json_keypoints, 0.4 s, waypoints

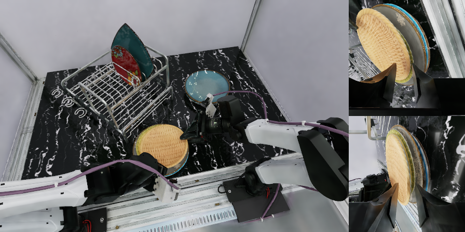R 207 -108 82, 36 79 -49, -1 -52 -85, 28. L 122 25 80, 32 -59 -74, -68 40 -61, 29. Camera -120 2 716, 56 -11 -82, -20 -98 0
{"right": {"points": [162.9, -203.5, 140.3, 206.7, -95.7, 102.4, 206.5, -120.7, 61.5]}, "left": {"points": [83.5, 96.2, 168.7, 105.3, 35.0, 64.8, 138.6, 15.5, 94.9]}}

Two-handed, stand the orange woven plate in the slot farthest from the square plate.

{"right": {"points": [163.7, -205.9, 137.5, 206.7, -104.7, 88.6, 206.7, -114.9, 71.4]}, "left": {"points": [83.5, 96.3, 168.5, 115.0, 29.4, 73.4, 128.6, 21.4, 85.7]}}
